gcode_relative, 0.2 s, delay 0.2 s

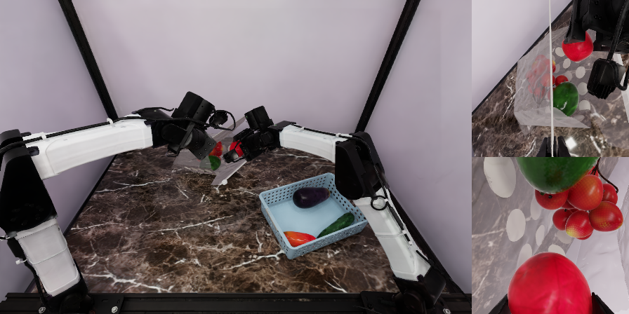R 520 -1 114, 58 46 -67, 46 50 73, 63. L 391 112 237, 74 -14 -66, -54 -71 -45, 1. Camera -180 8 658, 77 1 -64, 0 -100 -1

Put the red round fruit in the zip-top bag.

T1 G91 G1 X-0.1 Y0.0 Z-0.4 A-0.1 B-0.1 C-0.2 S76.6
T2 G91 G1 X0.0 Y0.0 Z0.0 A0.0 B0.0 C0.0 S0.0
